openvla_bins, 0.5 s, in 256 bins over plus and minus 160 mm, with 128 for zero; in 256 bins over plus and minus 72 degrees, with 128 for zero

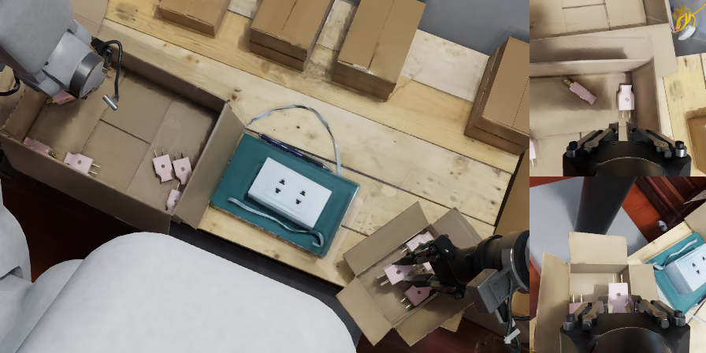R 211 144 1173, -53 16 83, -50 -85 -15, 27. L -266 -167 1243, -1 -6 100, 51 -86 -5, 10. Camera 1256, 0 -19 -98

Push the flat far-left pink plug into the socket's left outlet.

128 128 128 128 128 128 0 127 124 154 128 128 128 25
